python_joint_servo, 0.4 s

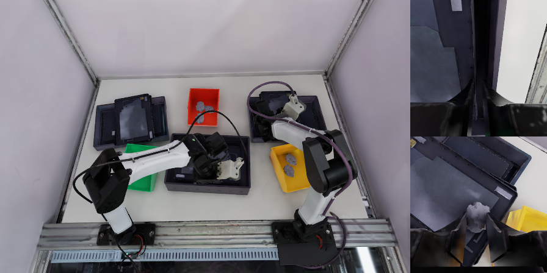R joints 21 101 62 -27 57 62, 383 -298 88, 50 -71 -50, -81 -58 0, 30. L joints -56 99 71 -51 10 38, 173 30 73, -5 -26 -96, -99 10 2, 12. Camera -174 -1 953, 52 3 -85, -1 -100 -3
right.servo_j([0.358, 1.759, 1.077, -0.478, 0.993, 1.083])
right.gripper.move(0.030)
left.servo_j([-0.980, 1.732, 1.232, -0.885, 0.182, 0.668])
left.gripper.move(0.012)

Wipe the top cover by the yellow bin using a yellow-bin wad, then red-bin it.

right.servo_j([0.322, 1.872, 1.240, -0.502, 0.971, 1.033])
right.gripper.move(0.012)
left.servo_j([-0.953, 1.647, 1.380, -1.083, 0.148, 0.614])
left.gripper.move(0.011)
